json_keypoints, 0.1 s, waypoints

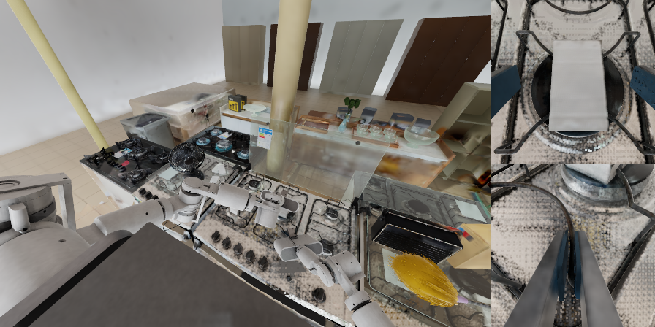R 507 70 34, 60 48 -64, 62 -78 0, 5. L 633 123 92, 64 -1 -77, -1 -100 0, 94. Base. Head 28 38. Camera 49 25 770, 70 38 -60, 48 -88 0
{"right": {"points": [434.7, 12.6, 111.0, 499.0, 79.5, 33.9, 514.4, 60.1, 33.9]}, "left": {"points": [555.4, 124.1, 184.3, 632.0, 66.1, 92.5, 633.2, 180.0, 92.2]}, "base": [0.0, 0.0, 0.000], "head": [0.488, 0.660]}

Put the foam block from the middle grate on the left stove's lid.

{"right": {"points": [434.1, 12.5, 110.7, 500.0, 77.3, 33.5, 512.4, 61.6, 33.5]}, "left": {"points": [559.3, 125.2, 178.8, 636.9, 72.1, 87.1, 637.0, 178.8, 87.6]}, "base": [-0.1, -0.1, 0.000], "head": [0.481, 0.659]}
